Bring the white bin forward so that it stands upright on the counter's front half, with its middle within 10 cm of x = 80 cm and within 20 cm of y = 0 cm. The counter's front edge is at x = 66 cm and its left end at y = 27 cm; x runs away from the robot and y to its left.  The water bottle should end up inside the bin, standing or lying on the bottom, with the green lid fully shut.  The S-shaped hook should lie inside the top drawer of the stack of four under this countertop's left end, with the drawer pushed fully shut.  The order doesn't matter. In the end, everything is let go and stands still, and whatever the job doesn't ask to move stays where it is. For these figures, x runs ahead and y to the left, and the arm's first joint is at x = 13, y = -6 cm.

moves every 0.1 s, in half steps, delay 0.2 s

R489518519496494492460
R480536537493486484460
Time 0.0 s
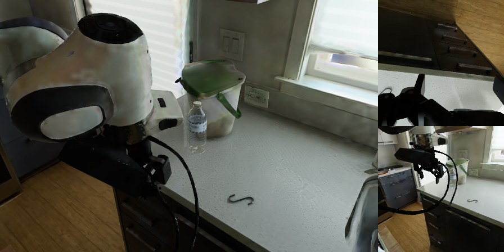C533 R471602358495596528410483541083e373534275

R462568570488474469460
R447594593484464457460
R436610607481458451467
R430616610481458447476
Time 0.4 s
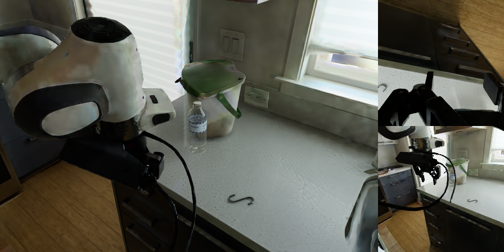C533 R469607364500597524406492534059e373534276

R430616610481458447484
R434616609481458447493
R438616611481456447500
R440618613481456449500
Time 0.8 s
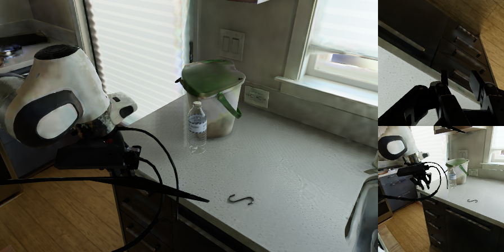C533 R458624382521596516403520512031e373532281

R440618617481458451500
R444620617481458451500
R444622621480458453500
R443618631482458457500
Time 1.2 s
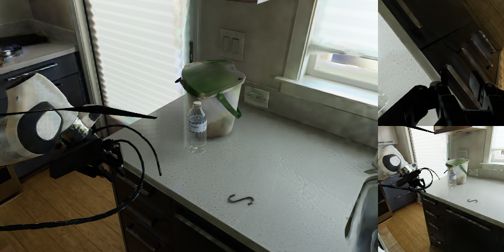C533 R447640398546588514413547486031e374527297

R441612639484458461500e659502681
R442606645486460461500e733524673
R447592639490466467500e750544657
R449586633493472478500e734568651
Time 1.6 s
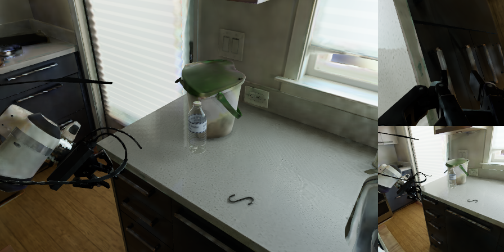C533 R440655409563576515432563463031e378526319

R462574606497482488500
R474562577496490494500
R483544551498494496500
R492526536500496496500
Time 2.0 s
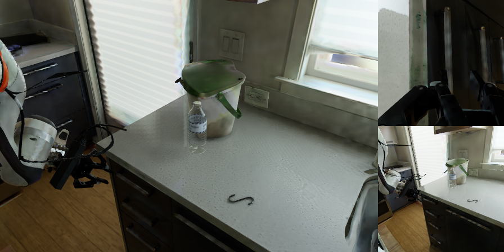C533 R432667427573565523453571447031e407531340

R497510524
R501500516
R503494512502500494500
R505492510502500494500
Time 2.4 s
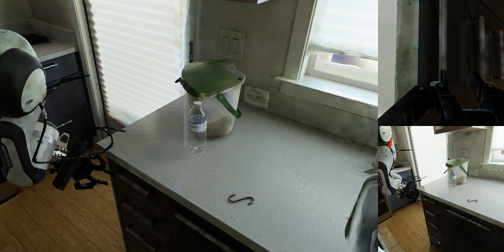C533 R430672431572565523455570445031e416537347

R506492508
R504496506
R504498504
hold
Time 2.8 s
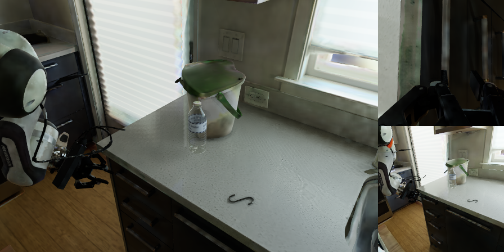C533 R430672432573564524456571445031e416538348

hold
hold
hold
hold
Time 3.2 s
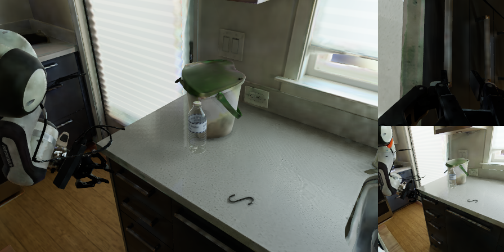C533 R431671432574563524457572446031e416538348

R518506505
R538512510
R549520513
R551528513
R539532512
R529530512
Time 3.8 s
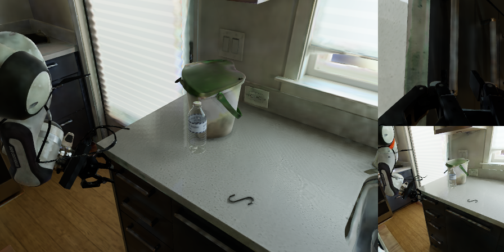C533 R436672434575562525458573446031e418539349

R520524509
R514518507
R508510502
R504504500
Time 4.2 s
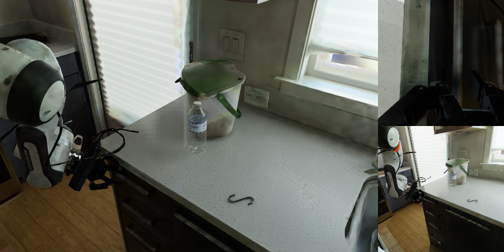C533 R441676435575562524457572446031e422542351

R502502500
hold
R500500498500500502468
R500500498500500502468
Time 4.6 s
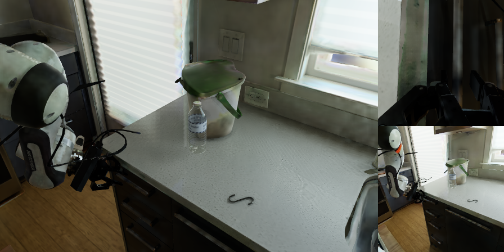C533 R441677435574562524457572446031e423543351

R500502498500500502471
R500502498500500502480
R479502475491500510487
R461502450485500515487
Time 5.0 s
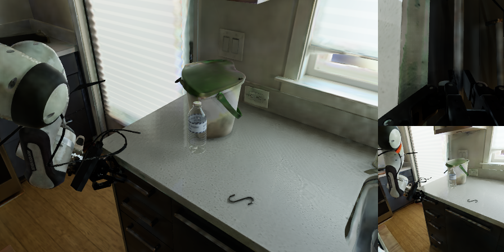C533 R441677436575562524457572446012e423543351

R434502418475500523487
R410504389466500528490
R393504366462498530490
R385504356462496532490e391430432
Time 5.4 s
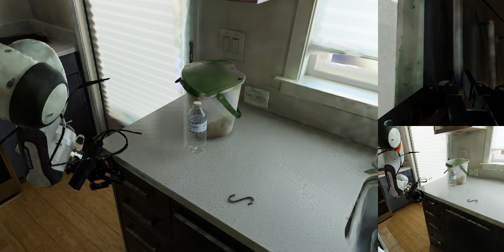C533 R439677432571567520452567443013e423541349

R387504360464496530490e381432434
R393504366466496528490
R412504389475496525490
R431504412481496519490
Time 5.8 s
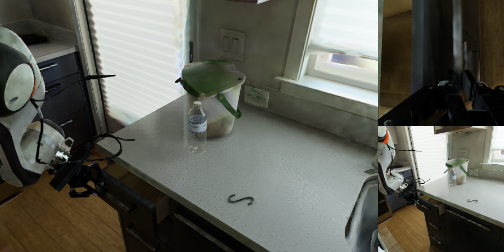C533 R426677417561579506444549433013e413534342

R451504437487496515490
R466504456491496512490
R478504469493496510490
R483504477496496506490
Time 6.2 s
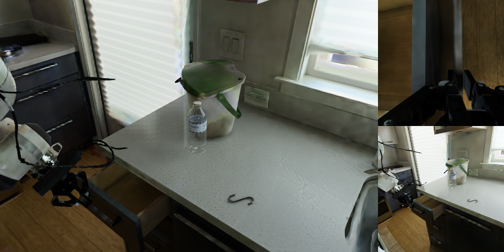C533 R417677406555583499441538429013e403529336

R485504481496498506490
R487504481496498504490
R487504481496498504490
R487504481496498504490
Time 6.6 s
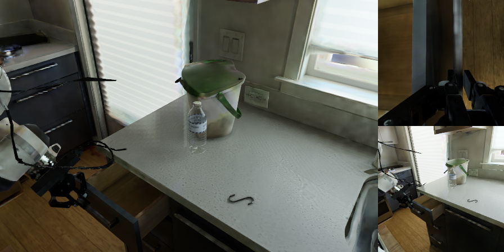C533 R416677405554584498441536428013e401529335

R487504483
R489504485
R493504490
R496504494
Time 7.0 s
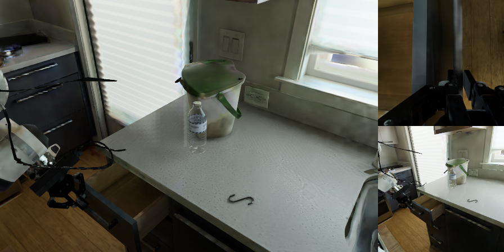C533 R415677404553585497441535427013e400528335

R498504496
R498504496
R498504496
R498504496500500502523
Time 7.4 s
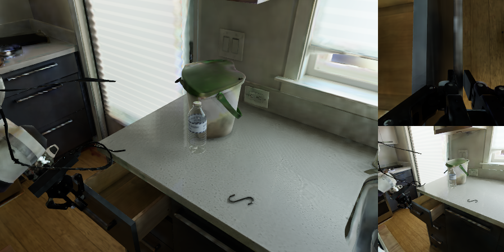C533 R415677403553585497441535427013e398528334

R498502496500500502523
R498504498500500502523
R504500502500500500516
R494472508502502498507
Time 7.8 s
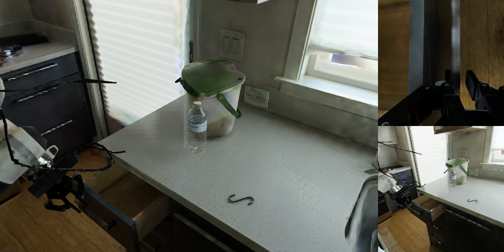C533 R414677402552585497441534427024e398528334

R483444513504504498500
R493412518510526497500
R509388521519546491500
R533376522525566487500
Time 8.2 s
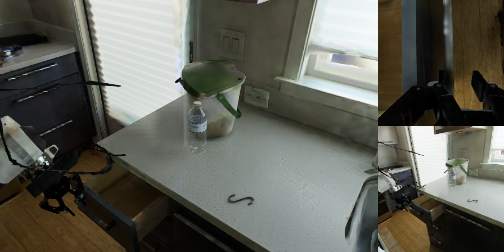C533 R411676401547588493436529429036e393527332

R547372523529578488500
R559378519526586491500
R563388513524592495500
R582412504522594499509
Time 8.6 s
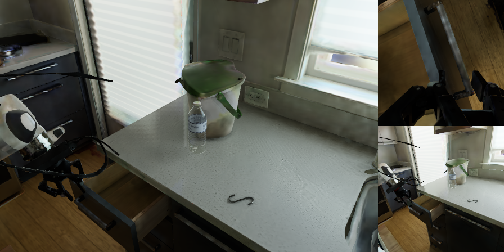C533 R413664403545588489419536453036e376527322

R600430495522594503509
R631456487520592505507
R651474478518590507500
R663488477518590509500
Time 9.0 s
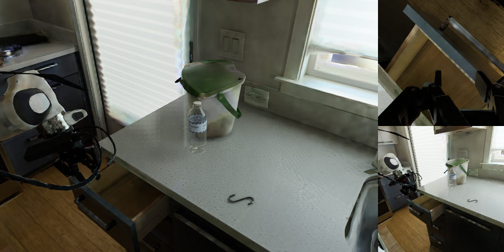C533 R428650405539591483409540504045e372527319

R665498479517588511500
R669502485517588511500
R673506491519586511500
R677508493519586511500
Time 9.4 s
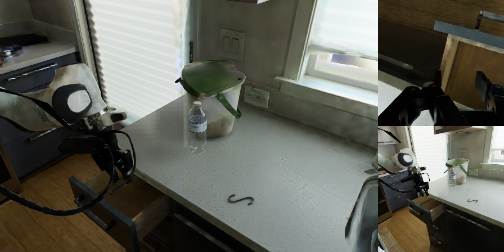C533 R454646400529594479420535548045e381526323

R679510493519586511500
R681512492519586511500
R683514490517586513500
R683516488517586513500
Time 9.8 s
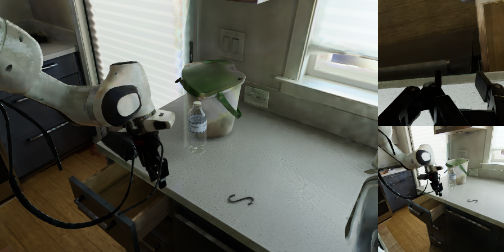C533 R477645397519597482442526578045e398526326

R683516486515586515500
R679520483513584515500
R675522483513582515500e644574512
R651524484511572515500e623572515
